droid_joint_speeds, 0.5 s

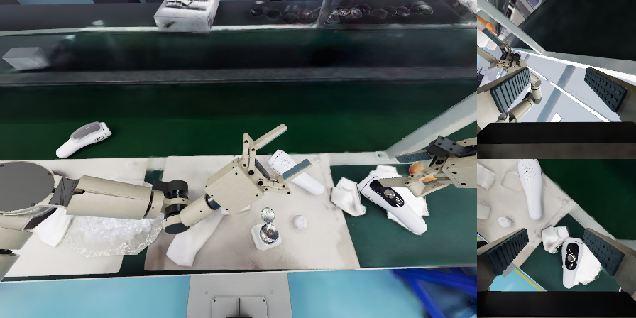R joints 96 61 96 104 -22 29 -40, 525 -349 182, 26 23 -94, 68 -73 1, 75. L joints -34 99 44 -79 67 77 64, 530 -103 290, 36 -78 51, 48 62 62, 75. Base. Head 0 63. Camera 382 0 527, 45 0 -89, -1 -100 0

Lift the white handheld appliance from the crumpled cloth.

[-0.14, -0.64, -0.57, 0.09, -0.69, -0.18, -0.09, 0.01, 0.00, 0.00, 0.00, 0.00, 0.00, 0.00, 0.00, 0.00, 0.000, 0.000, 0.005, 0.00, 0.00]
